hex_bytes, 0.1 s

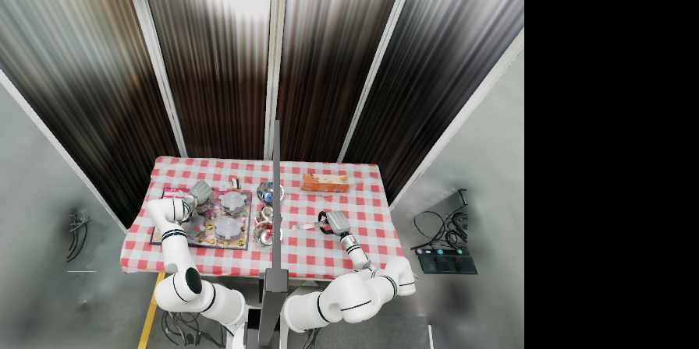R 289 1277 591, -73 67 12, -19 -37 91, 24, tips -22 99 110, -39 120 136, -35 88 77, -47 85 61, -66 89 51. L -251 1274 713, -15 98 11, 65 1 76, 91, tips 8 78 134, 22 155 142, 29 86 94, 42 85 73, 60 88 60. Camera 1352, 2 83 56, 100 -2 0

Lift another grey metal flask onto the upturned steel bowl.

800800800800800800FFF8008008008008008008008008008008008008008008008007FD8068008008005AB800800800800800800800800800800800800800800800
